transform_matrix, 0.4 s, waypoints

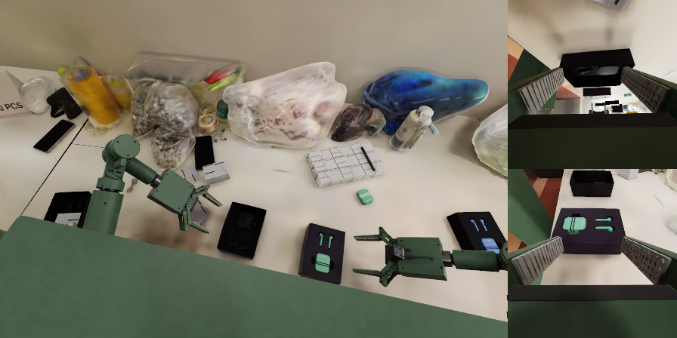R 340 -247 77, 4 77 -64, 100 -5 0, 85. L 358 194 83, -9 -68 -73, 99 -14 1, 85. Base. Head 12 58. Camera 116 12 828, 52 11 -85, 20 -98 0
right matrix: 0.031 0.999 0.039 0.340 0.639 -0.050 0.768 -0.247 0.769 0.001 -0.639 0.077; gripper: 0.085
left matrix: 0.107 0.990 -0.092 0.358 0.717 -0.141 -0.682 0.194 -0.688 0.007 -0.725 0.083; gripper: 0.085
base: 0.000 0.000 0.000
head: 0.210 1.013

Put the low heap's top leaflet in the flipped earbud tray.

right matrix: 0.032 0.999 0.039 0.340 0.638 -0.051 0.768 -0.247 0.769 0.001 -0.639 0.077
left matrix: 0.381 0.916 -0.130 0.363 0.855 -0.402 -0.328 0.239 -0.352 0.014 -0.936 0.053
head: 0.207 1.011
